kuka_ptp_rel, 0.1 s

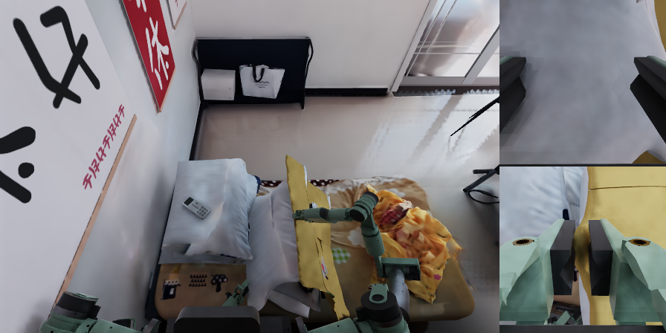R joints 134 -57 -85 -111 66 108 54, 492 -275 573, 42 46 -78, -2 -86 -51, 8. L joints 75 98 159 63 98 -43 -36, 300 -56 256, 76 -64 -8, 11 1 99, 65. Camera -109 -61 1609, 65 0 -76, 0 -100 0

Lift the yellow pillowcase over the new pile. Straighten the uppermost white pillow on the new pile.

R: GRIP(0.0)
L: PTP_REL {A1 0.14, A2 0.00, A3 -0.40, A4 0.42, A5 -0.12, A6 0.34, A7 0.51}
L: GRIP(67.9)
